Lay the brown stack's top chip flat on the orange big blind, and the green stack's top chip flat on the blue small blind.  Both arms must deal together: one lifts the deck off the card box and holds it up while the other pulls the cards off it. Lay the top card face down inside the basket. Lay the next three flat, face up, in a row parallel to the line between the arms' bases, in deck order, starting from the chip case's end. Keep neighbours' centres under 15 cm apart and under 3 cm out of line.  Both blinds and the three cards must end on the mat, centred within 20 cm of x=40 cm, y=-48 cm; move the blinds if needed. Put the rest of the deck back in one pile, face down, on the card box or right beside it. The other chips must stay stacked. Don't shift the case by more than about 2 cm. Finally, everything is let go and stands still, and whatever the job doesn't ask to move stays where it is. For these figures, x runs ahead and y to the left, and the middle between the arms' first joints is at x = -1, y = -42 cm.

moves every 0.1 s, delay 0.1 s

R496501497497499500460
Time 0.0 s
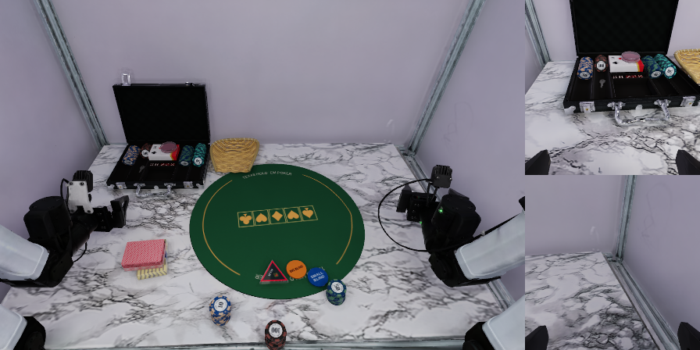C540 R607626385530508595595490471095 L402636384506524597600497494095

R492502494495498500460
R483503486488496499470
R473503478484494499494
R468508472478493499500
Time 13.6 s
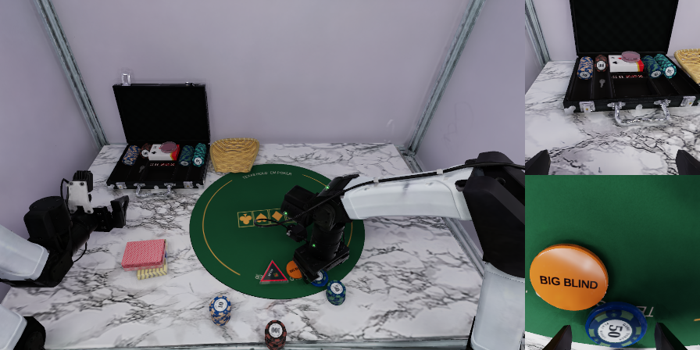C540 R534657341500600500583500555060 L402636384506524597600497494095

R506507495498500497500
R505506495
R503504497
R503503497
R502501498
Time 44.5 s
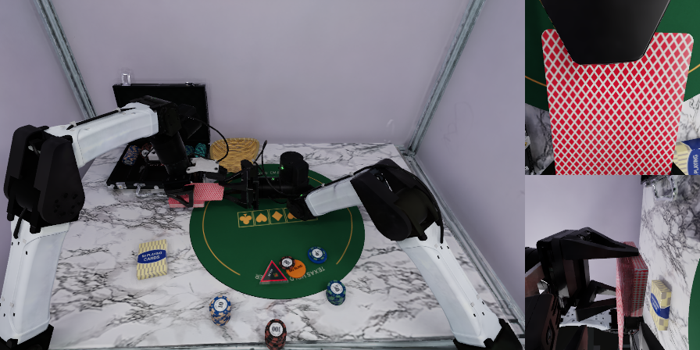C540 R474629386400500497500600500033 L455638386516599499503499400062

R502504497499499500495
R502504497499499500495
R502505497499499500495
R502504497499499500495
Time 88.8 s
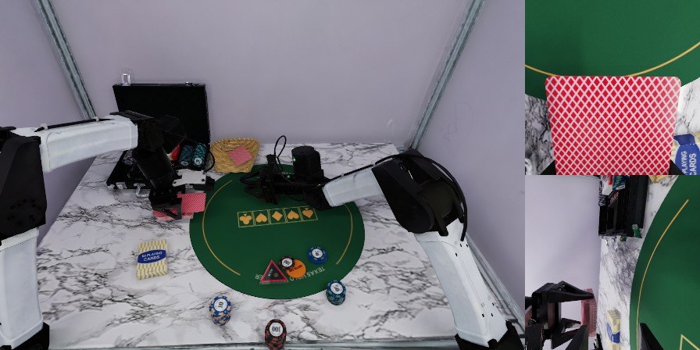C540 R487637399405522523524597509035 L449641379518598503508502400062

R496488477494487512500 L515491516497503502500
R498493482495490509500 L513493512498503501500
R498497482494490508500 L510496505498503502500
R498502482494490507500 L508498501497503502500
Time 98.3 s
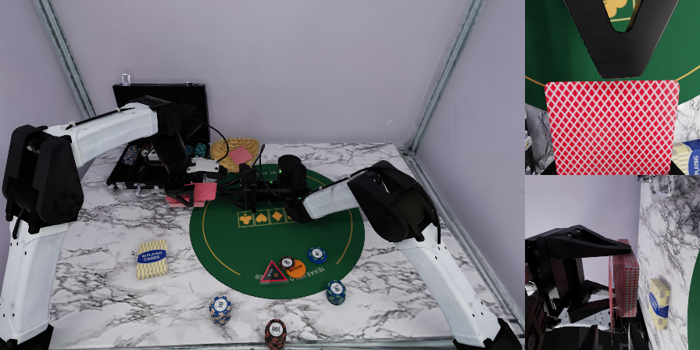C540 R473631384400500497500600498021 L456638386517599500503500400063

R492499500
R493498501
R494498503
R494498503
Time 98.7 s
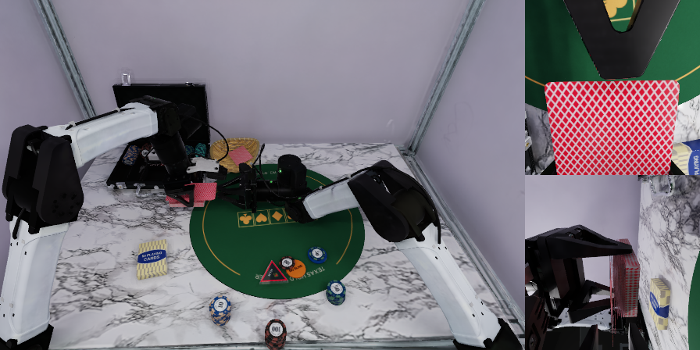C540 R473631385400501497501600497021 L456638386517599500503500400063

R494498503
R494498502
R495500501
R496505500
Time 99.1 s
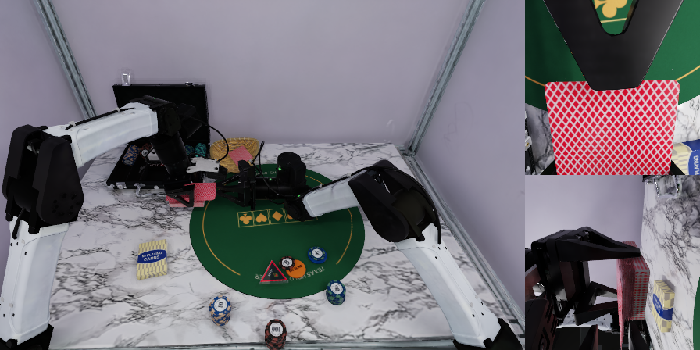C540 R472629385400499497499600499021 L456638386517599500503500400063

R497508499
R498508499
R499509500
R500509501
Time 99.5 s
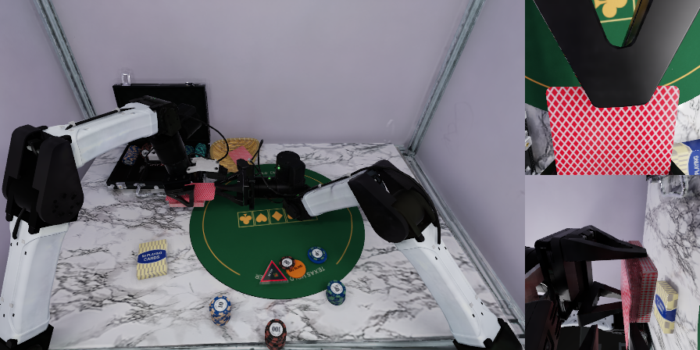C540 R471628385400499496499600500021 L456638386517599500503500400063

R500509502
R500509502
R500507501
R500504501
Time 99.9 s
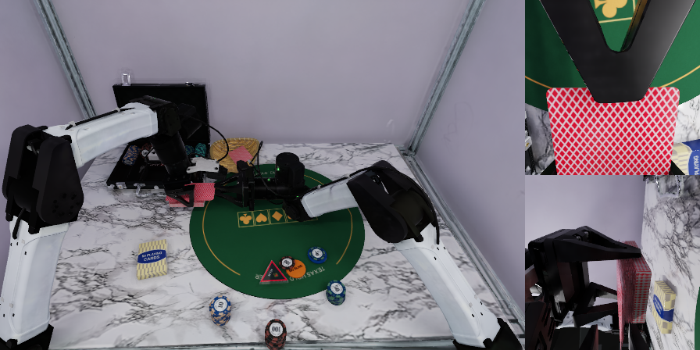C540 R471630385400500496500600498021 L456638386517599500503500400063

hold
hold
R501498500
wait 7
R497498500
R494498500
R494498500
R494499500
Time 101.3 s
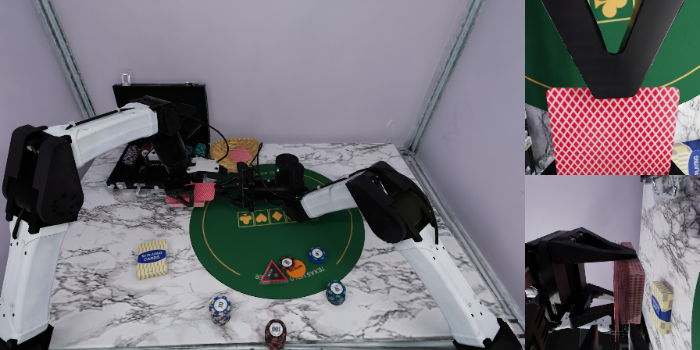C540 R471629385400499497499600499021 L456638386517599500503500400063

R495502499
R497504499
R497504499
R497504499
R497504499
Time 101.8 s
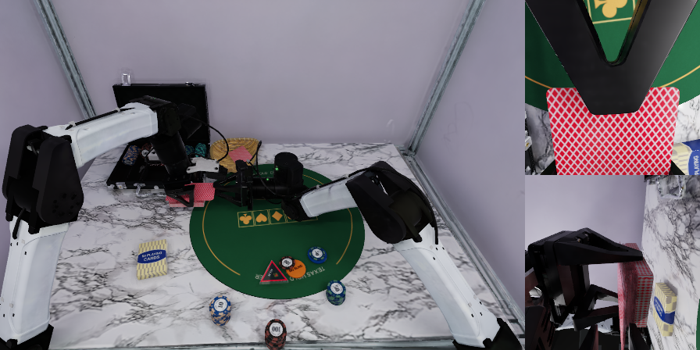C540 R470629385400499497499600499021 L456638386517599500503500400063

R498504500
R499503500
R500502501
hold
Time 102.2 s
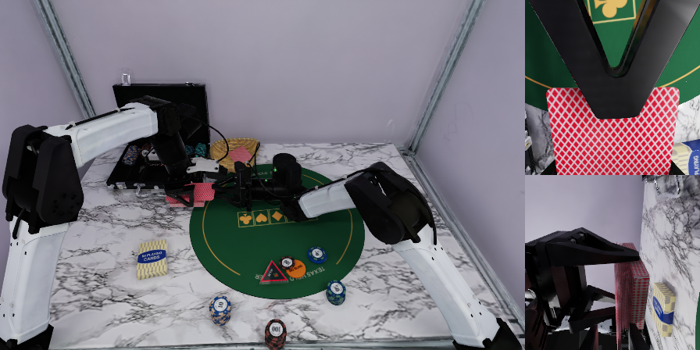C540 R469630385400500497500600498021 L456638386517599500503500400063

hold
hold
R501499500500500500495
R501500500500500500495
R501499500501500500495
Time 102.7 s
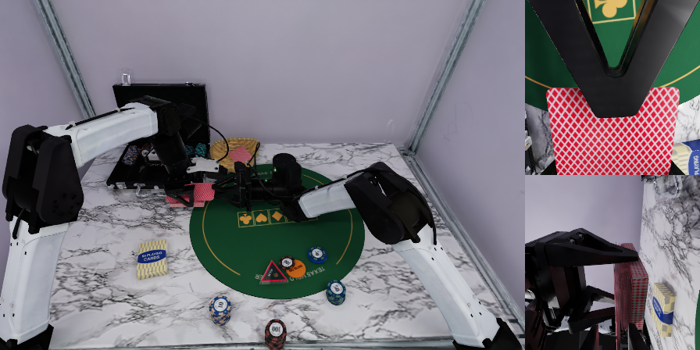C540 R469630385400500497500600498017 L456638386517599500503500400063

R501499500501500500495
R501499500500500500495
R501500500500500500495
R500499500500500500495
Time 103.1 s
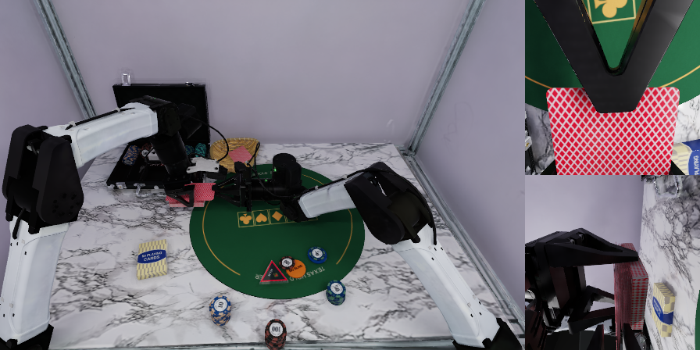C540 R469630385400500497500600498012 L456638386517599500503500400063

R501499500500500500495
R501500500500500500495
R501500500500500500495
hold
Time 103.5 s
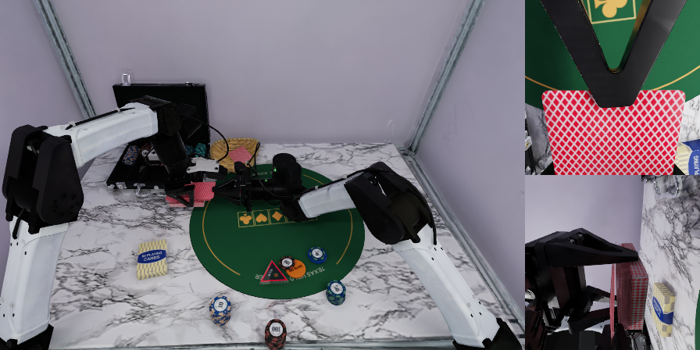C540 R469630385400500497500600498001 L456638386517599500503500400063

hold
hold
hold
R500500500500500500508
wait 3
R503500500
R506500500
R507500499
R506500498
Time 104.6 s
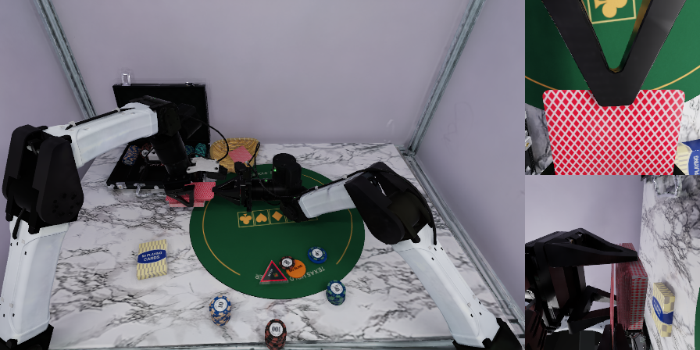C540 R470630385400500497500600498001 L456638386517599500503500400063

R505497498
R504496498
R504496499
R504496499501499500519
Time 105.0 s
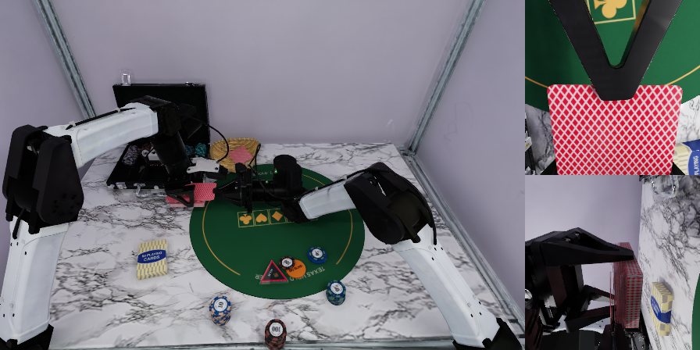C540 R470631385400500497500600498001 L456638386517599500503500400063

R504496499501499500519
R503496499501500500514
R502493499
R500491498
